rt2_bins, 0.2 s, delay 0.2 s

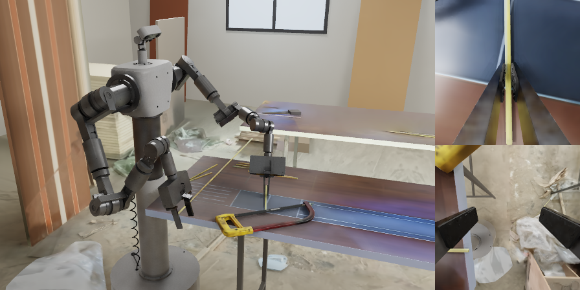R 400 -438 59, 27 -1 -96, -1 -100 1, 94. L 628 -29 16, 9 -42 -90, -98 -21 0, 8. Camera 984 -1680 867, -32 88 -34, 94 34 0

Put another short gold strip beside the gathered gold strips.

0 128 128 128 128 128 128 2 118 146 143 128 128 158 255
